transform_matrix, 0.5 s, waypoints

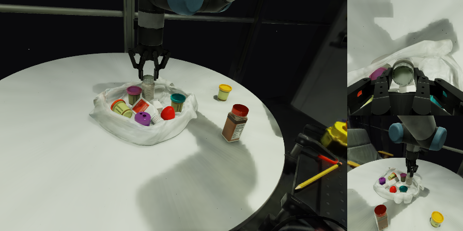R 712 -28 98, -1 0 -100, -65 -76 0, 37. Camera 299 457 383, 42 -70 -57, -80 -58 12
matrix: 0.764 -0.645 -0.006 0.712 -0.645 -0.764 -0.001 -0.028 -0.004 0.005 -1.000 0.098; gripper: 0.037

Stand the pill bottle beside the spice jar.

matrix: 0.763 -0.646 -0.003 0.687 -0.646 -0.763 -0.003 -0.014 0.000 0.004 -1.000 0.151; gripper: 0.000
